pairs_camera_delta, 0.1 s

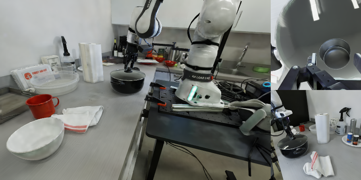R -46 -151 748, -21 83 52, -52 36 -77, 70. Camera 355, 7 -89 -45

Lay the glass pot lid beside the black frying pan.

position x=-3 y=+1 z=-1 rotation rx=-0.6 ry=+0.3 rz=+0.3 grip=-40
